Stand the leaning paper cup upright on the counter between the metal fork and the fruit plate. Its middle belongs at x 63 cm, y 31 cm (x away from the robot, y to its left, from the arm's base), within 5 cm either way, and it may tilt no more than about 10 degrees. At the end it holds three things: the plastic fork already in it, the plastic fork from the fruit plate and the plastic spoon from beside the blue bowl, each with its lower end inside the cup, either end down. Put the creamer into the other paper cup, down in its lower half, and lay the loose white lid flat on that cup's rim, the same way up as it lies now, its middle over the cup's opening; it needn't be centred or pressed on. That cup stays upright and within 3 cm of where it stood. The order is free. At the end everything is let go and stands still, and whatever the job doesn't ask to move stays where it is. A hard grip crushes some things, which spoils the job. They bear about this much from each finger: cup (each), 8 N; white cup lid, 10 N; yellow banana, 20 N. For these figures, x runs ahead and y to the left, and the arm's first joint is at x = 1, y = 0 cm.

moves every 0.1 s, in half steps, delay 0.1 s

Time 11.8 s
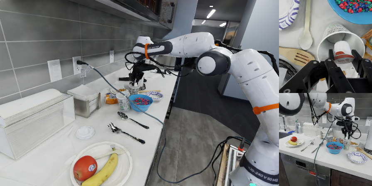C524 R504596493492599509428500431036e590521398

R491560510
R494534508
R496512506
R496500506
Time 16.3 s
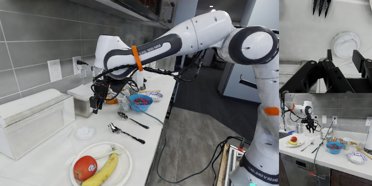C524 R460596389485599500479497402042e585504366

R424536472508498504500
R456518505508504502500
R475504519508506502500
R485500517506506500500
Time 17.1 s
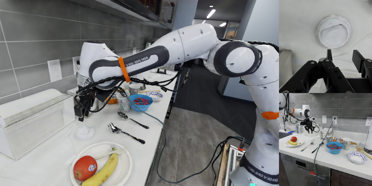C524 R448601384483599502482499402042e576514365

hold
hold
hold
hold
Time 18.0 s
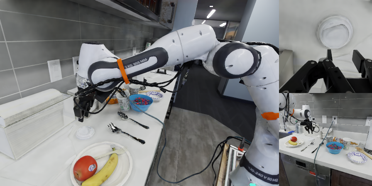C524 R448602384484599503482500402043e575515364

R506586506498498502540
R502596506500498504533
R498586506500498506524
R496572504500498506514
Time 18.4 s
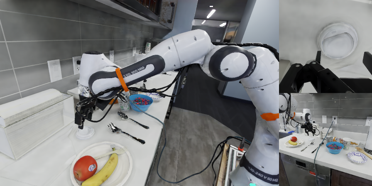C524 R449613384486599503482500402079e573518365

R496560504
R496556502
R496538502
R496524502
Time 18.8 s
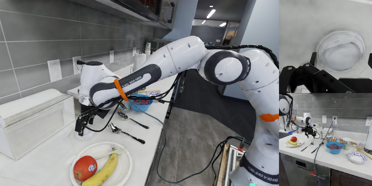C524 R449622385486599503482500402089e572521366

R494510502
R496504502
R496502502
R498502502
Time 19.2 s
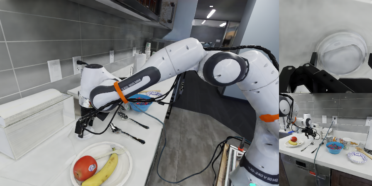C524 R449624385485599503482500402089e571522366

hold
hold
R504498500
R504496498
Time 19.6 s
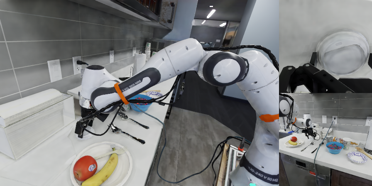C524 R448625385483598503482500402089e571522366

R504496496
R502494496
R502494496
R502496498
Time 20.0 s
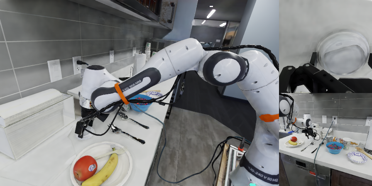C524 R448625385483598503482500402089e571522366

hold
hold
hold
hold
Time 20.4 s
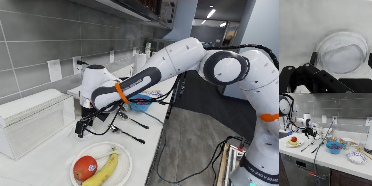C524 R448624385483598503482500402089e572521366

R500502500500500498481
R500502500500500498481
R500502500500500498485
R500502500500500498495
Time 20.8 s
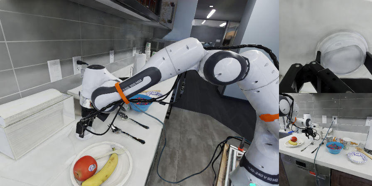C524 R448624385483598503482500402072e572521366

hold
hold
R500464500
R500426500
R498390500
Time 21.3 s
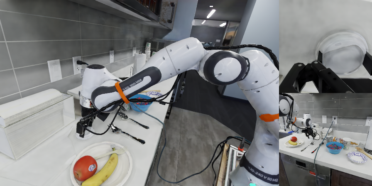C524 R449623385483599503482500402070e572520366

R498368500
R500400500
R502442498
R500482498
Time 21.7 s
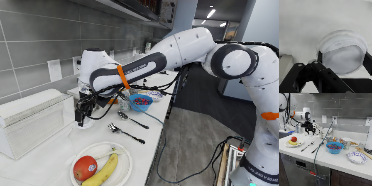C524 R448608385484599504483501402070e575516365

R500504498
R498508498
R498508498
R496506498
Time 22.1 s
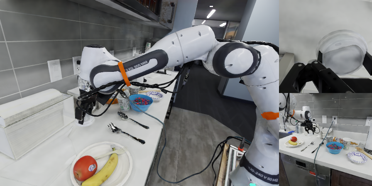C524 R449605385484599504483501402070e576514365

R496504498
R496502498
R494500498
R494498498
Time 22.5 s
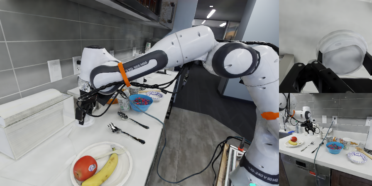C524 R449606385484599504483501402070e575515365

R494498498
R494498500
R494498500
R496498500
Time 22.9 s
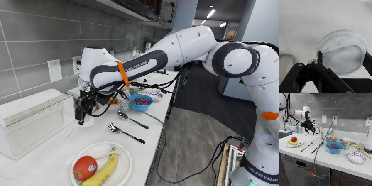C524 R449606385484599503482500402070e575515365

R496500502
hold
hold
hold
R534474536500506502500
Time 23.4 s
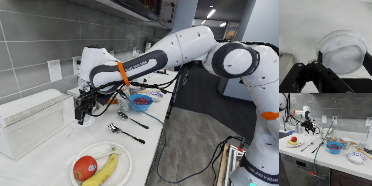C524 R449605385484599503482500402070e576514366

R572444572500514502500
R606418604500520502500
R637400618502522500500
R653394617502522498500
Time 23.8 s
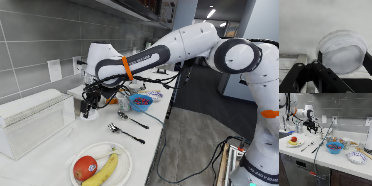C524 R454600396483598503476499403070e580510368

R662396610502522498500
R666404604500522496500
R668410602500524494500
R662428612500524494500
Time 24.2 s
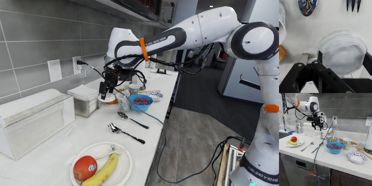C524 R471584416482598506465499406070e593498371

R655444621500526496500
R638472636498528496500
R624494645498528496500
R598512646498528496500
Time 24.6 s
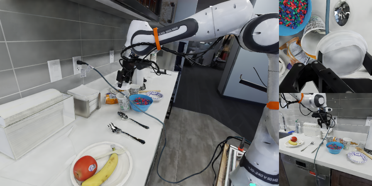C524 R489576438483598509453500412070e603492372

R574524641498526496500
R546532639498526496500
R526536644498524498500
R513538649498524498500
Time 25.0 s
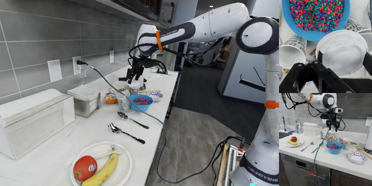C524 R501578460485598511442500419070e603495378

R511540655496524498500
R509538657496526496500
R507538659498526496500
R499526614498520498500
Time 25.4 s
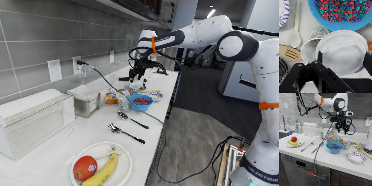C524 R504584479486598512434500425070e598503388

R494514568498514498500
R490504527498508498500
R492494506500506498500
R496490498500506496500
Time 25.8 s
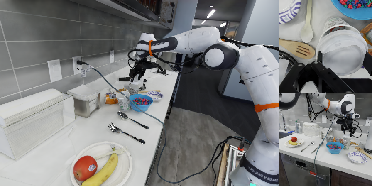C524 R504588494486598512429499429070e594515397

R500492494498506496500
R502496494498506496500
R504500500
R506504502
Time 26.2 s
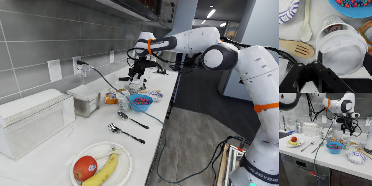C524 R503586493487599511428499430070e593516397

R506504504
R504504502
hold
hold
